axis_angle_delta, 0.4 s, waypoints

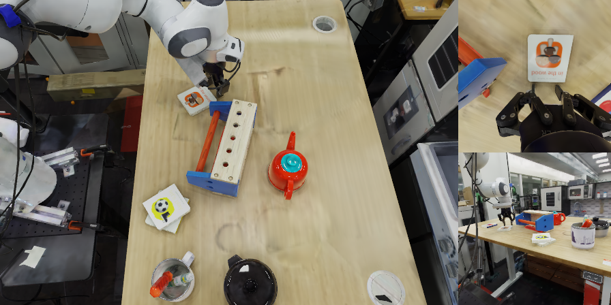R 589 262 15, 0 0 -100, -49 87 0, 56. Camera 588 -392 848, 3 45 -89, 100 -6 1

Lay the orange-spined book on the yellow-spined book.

position: -5.3 -2.9 0.0; rotation: -0.40 0.91 0.10 0.3; gripper: 5.6
